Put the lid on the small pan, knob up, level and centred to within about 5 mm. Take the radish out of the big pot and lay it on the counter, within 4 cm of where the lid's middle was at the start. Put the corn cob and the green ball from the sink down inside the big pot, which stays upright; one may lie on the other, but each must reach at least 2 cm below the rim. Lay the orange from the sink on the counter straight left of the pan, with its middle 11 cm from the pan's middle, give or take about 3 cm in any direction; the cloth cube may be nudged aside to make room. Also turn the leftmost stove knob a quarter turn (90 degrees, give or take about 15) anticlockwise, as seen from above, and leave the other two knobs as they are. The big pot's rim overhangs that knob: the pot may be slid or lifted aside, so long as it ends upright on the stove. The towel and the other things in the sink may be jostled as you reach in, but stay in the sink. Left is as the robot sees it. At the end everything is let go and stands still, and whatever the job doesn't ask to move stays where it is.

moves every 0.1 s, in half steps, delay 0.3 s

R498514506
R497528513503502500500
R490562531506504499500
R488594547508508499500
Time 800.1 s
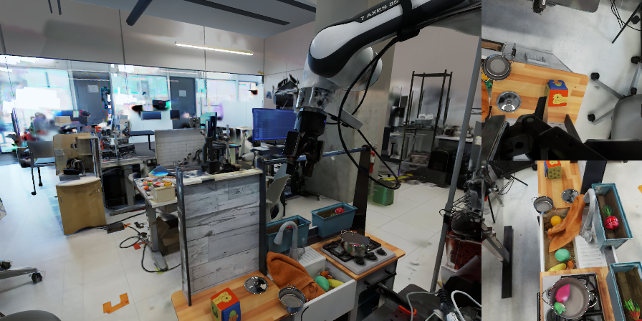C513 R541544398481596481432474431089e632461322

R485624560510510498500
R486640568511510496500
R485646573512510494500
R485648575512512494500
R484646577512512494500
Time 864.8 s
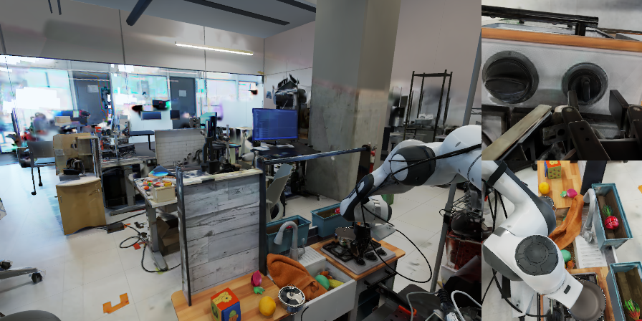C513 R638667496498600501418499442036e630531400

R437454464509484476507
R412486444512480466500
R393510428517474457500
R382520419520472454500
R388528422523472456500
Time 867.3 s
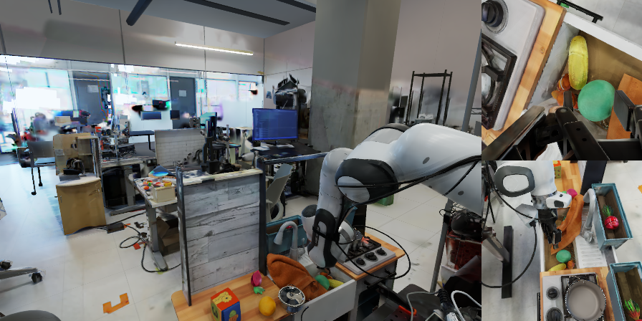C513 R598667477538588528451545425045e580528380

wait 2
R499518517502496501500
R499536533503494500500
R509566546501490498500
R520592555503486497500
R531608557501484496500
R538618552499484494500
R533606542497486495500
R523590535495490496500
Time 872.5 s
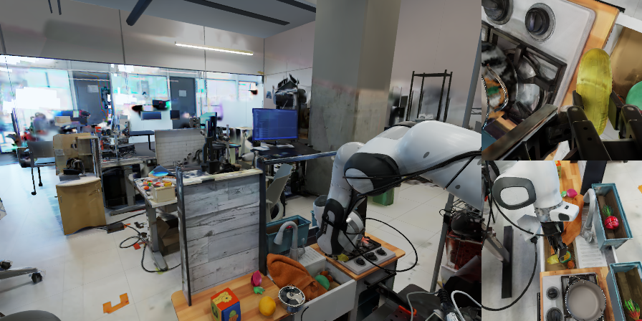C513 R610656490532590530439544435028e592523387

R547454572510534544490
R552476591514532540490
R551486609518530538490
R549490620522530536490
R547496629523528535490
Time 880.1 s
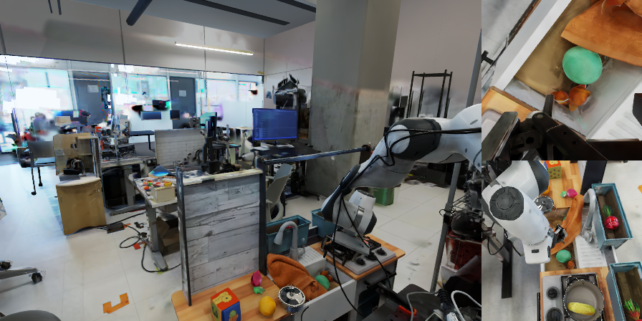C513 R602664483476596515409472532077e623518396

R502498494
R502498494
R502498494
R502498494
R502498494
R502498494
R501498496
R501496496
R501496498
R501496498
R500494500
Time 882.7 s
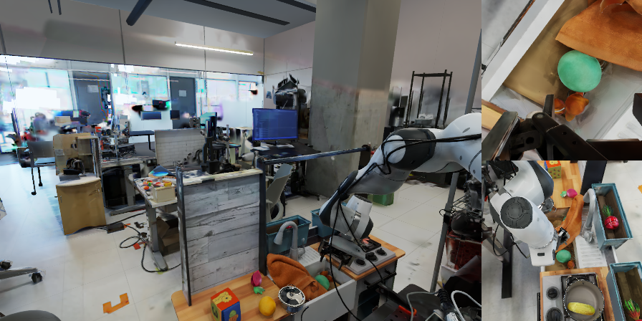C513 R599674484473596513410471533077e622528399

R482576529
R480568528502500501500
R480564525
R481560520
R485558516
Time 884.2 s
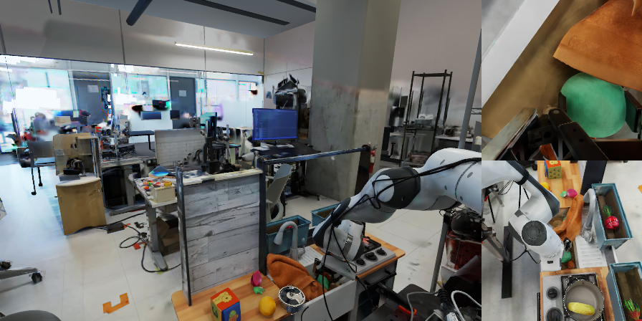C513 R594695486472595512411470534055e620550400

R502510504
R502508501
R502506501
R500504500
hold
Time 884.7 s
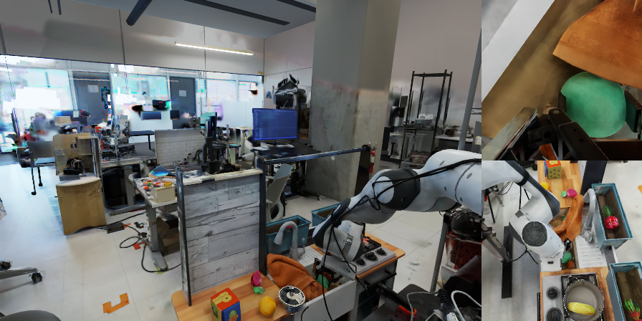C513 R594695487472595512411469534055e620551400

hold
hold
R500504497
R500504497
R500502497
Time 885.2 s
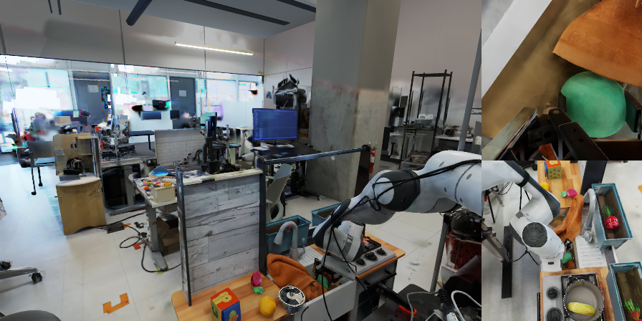C513 R594696488471595512411469534055e620552400

R500502497
R500502497
R500502497
R504484485
R510466472497500500490
R518438466
R527408460
R533380463498502496490
R535358464
R520332482502504494490
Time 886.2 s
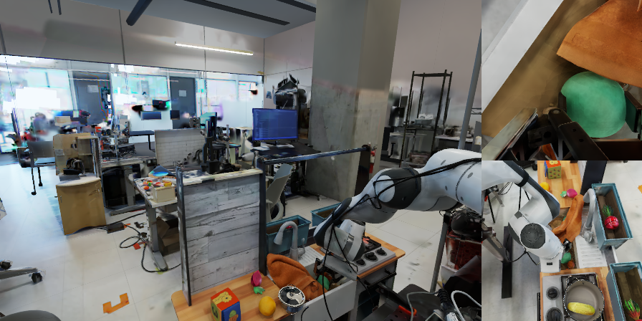C513 R596694486471595511411468534055e621547400

R505314497506506492490
R501298496506508489490
R501292486506510487490
R516302487504512485490
R532316493503514484490
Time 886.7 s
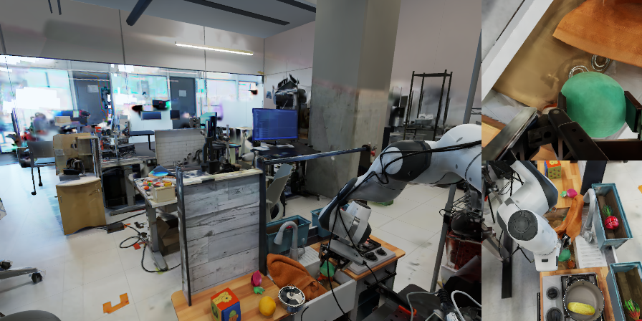C513 R599671489472595515411468534055e622528398

R564358516503514484490
R591398541501514486490
R610440564501514486490
R616466582501512486490
R614480601503512487490
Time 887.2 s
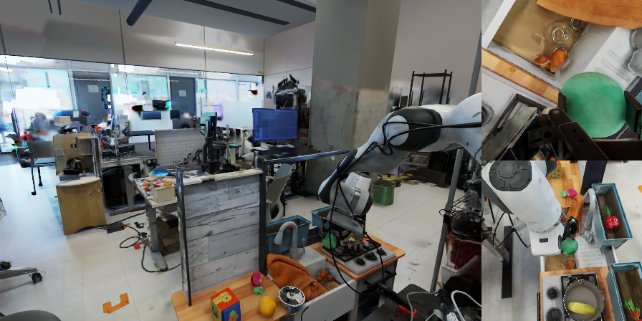C513 R605643496480596521411473538055e619510393

R608490614503512487490
R595508611504512488490
R583522604504510488490
R552550591506510492490
R527572581509508495490
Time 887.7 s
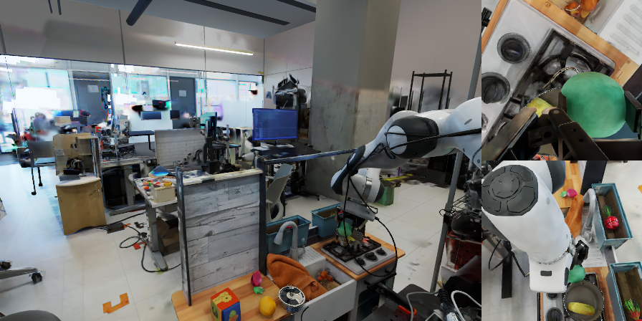C513 R628639511489597524412480543055e623517396

R507572558508506496490
R498562534505504497490
R495542525504504498490
R495526522507504498490
R498514519507504498490
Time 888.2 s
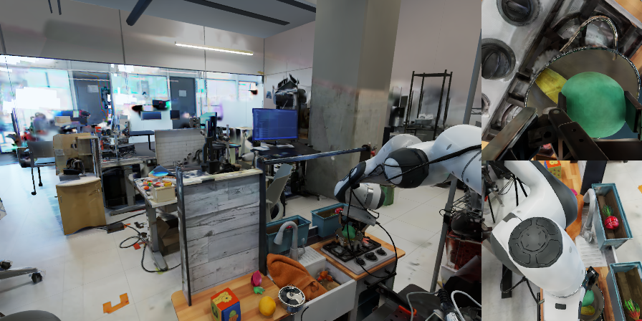C513 R635653520492596525413481545055e626534400

R500512516506504499490
R500498510504506498490
R503488505501506498490
R503480505503506497514
R503478503501504498514
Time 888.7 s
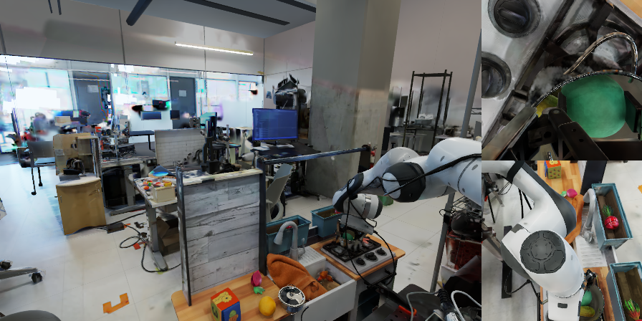C513 R633661520493597525412482544055e626542401

R503478503501504498514
R503478503501504498508
R503478503
R503478503
R503478503
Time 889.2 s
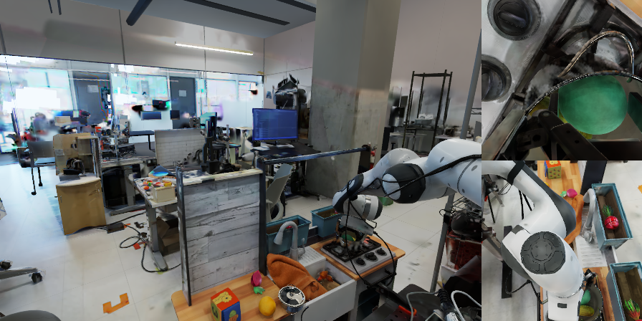C513 R634661520493597525412482545069e626542401

R502480501
R498486499
R498494496
R499500494
R501502496
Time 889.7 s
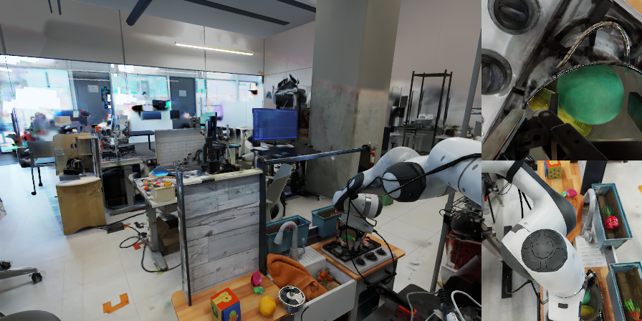C513 R634659521494597525413482546069e626541401

hold
hold
hold
hold
hold
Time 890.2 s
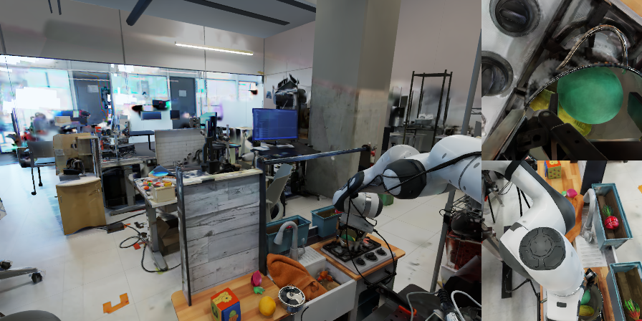C513 R634659520494597525413482546069e626539401

R500486490498500499500
R502472476494498498500
R503448468494498498500
R502430466494498498500
R497406472498498499500
R496392476503498500500
R501398454
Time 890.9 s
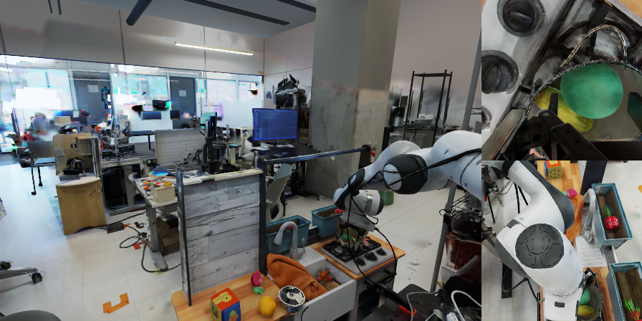C513 R635654518494597524413483547069e626533400

R506408430
R508436424
R507454428
R503474448
R503488468
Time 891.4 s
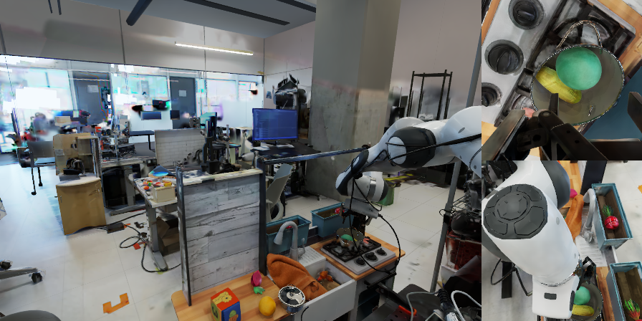C513 R635636513494596526413482546069e625517396

R500494484
R501498496
hold
R502498504
R502496504
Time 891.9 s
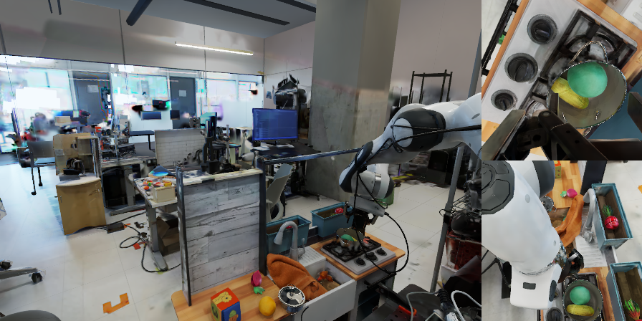C513 R635633506494597525413483546069e624508393

R502496504
R503498503
hold
hold
hold
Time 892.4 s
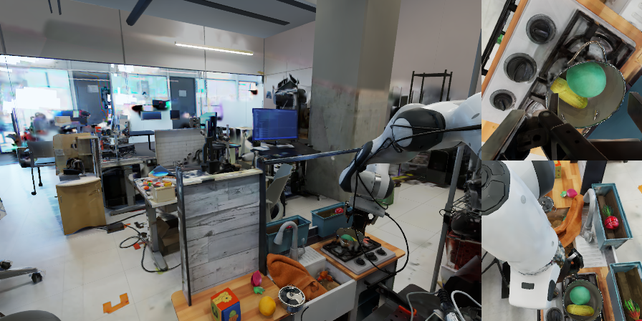C513 R635633507494596526413482546069e624508393

hold
hold
hold
hold
hold
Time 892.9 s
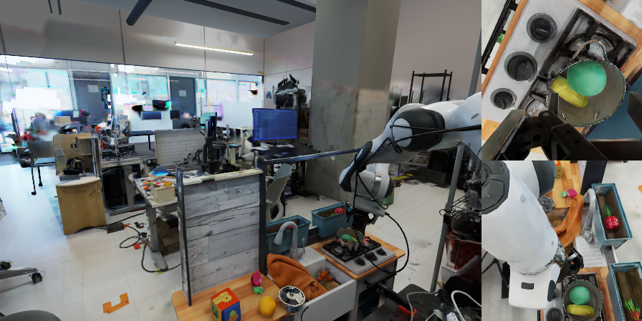C513 R635633507494596526413482546069e624508393

hold
hold
hold
hold
hold
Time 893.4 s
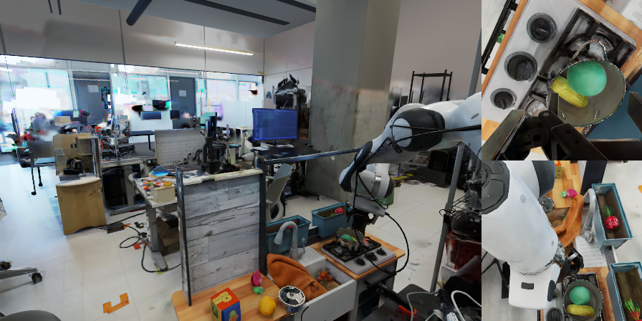C513 R635633507494596526413482546069e624508393

hold
hold
hold
hold
hold
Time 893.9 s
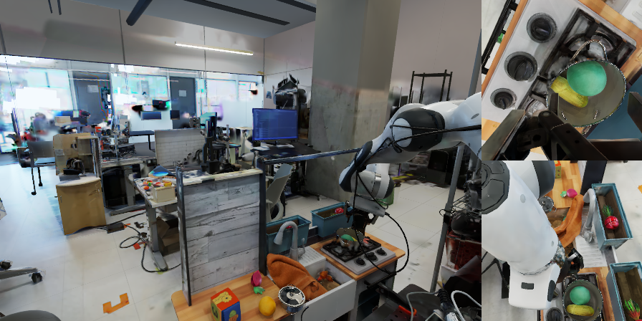C513 R635633507494596526413482546069e624508393

done
